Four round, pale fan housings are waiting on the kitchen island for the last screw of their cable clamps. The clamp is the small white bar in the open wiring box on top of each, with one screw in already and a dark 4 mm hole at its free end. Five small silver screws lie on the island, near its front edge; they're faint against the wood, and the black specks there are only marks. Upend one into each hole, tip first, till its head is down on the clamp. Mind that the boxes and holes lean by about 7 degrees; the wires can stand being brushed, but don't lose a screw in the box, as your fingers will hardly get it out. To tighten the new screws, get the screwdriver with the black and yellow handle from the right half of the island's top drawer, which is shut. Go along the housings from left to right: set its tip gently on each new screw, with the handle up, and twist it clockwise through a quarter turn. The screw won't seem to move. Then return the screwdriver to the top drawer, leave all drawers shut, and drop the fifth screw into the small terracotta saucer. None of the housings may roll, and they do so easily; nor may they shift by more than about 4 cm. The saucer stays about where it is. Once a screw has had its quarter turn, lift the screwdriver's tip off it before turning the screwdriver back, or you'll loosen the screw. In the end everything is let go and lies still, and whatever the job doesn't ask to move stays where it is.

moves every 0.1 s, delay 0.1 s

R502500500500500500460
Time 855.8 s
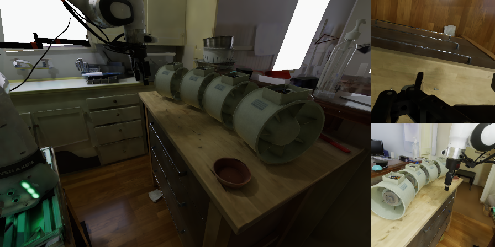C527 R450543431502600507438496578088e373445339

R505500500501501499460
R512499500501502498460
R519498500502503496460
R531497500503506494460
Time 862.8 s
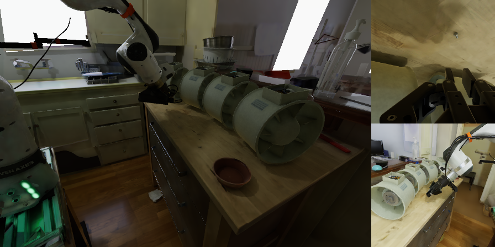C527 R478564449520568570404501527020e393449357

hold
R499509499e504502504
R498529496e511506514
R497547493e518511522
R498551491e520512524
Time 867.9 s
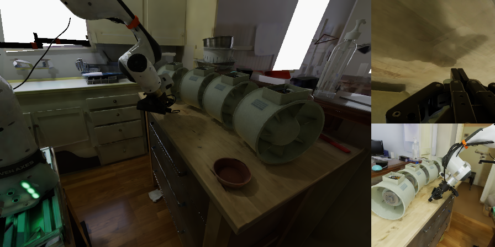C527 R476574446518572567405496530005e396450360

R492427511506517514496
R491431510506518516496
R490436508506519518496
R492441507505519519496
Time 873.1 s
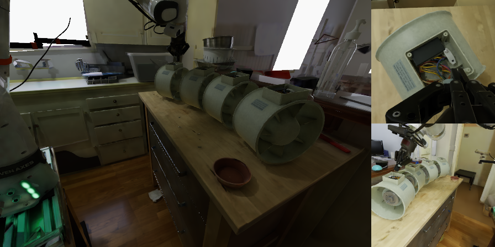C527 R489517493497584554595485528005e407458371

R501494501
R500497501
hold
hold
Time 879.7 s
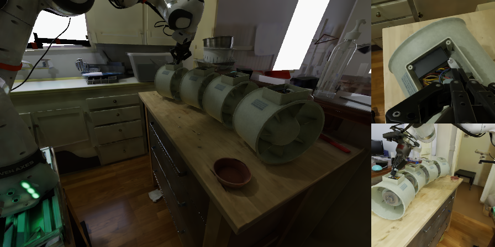C527 R488523498474580554595511530005e419469378

hold
hold
hold
hold
R500500499500500500514
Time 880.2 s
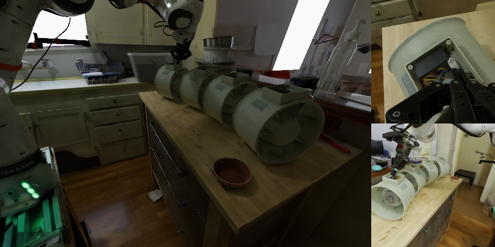C527 R488523498474581553595510530005e419469379

R500500499500500500506
R500500499500500500505
R500499499
hold
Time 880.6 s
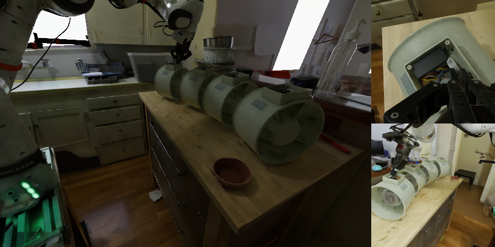C527 R488523498474581553595510530010e418469379

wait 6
R500497499
R499496499
R499492498
R499488497
R502484493
R506481490
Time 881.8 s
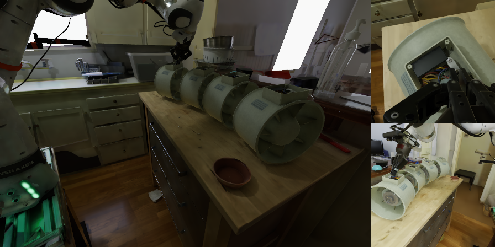C527 R488523497474581553595510530010e418469378

R507482489
R508484490
R506489493
R504492496
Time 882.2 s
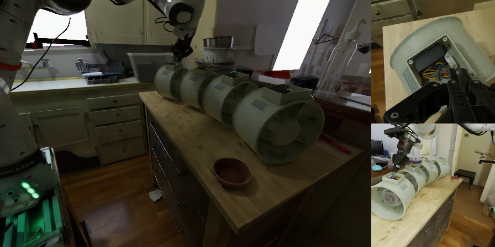C527 R490519495475581553595510530010e418468378

R502494498
R501495499
R501495499
R501495499
R502496499
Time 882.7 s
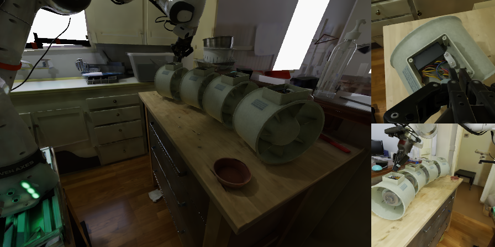C527 R490518494475581553595510530010e418468377

R502497500
hold
hold
R499501502
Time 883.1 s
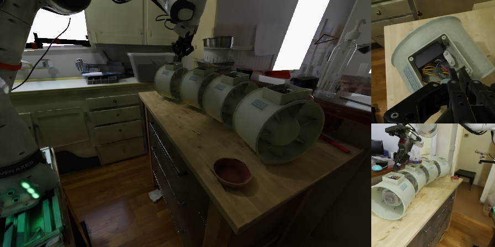C527 R491517493474581553595510530010e419468377

R500502502
R500502502
R501501501
hold
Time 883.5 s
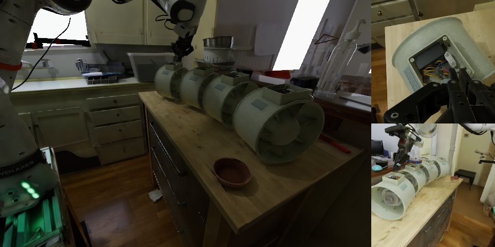C527 R490517494474581553595511531010e419468377

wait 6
R499497498
R498493495
R497485486498500498510
R496478476496499496510
R495471461491497492508
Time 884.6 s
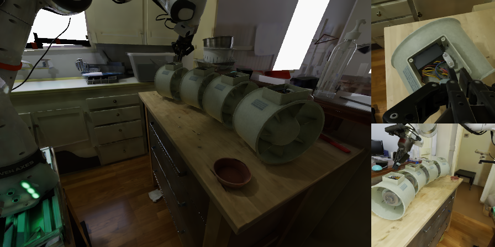C527 R491516493475581553595510530016e419468376

R494467448488496489500
R494470442486496486500
R494477441485495484500
R492488451487496487500
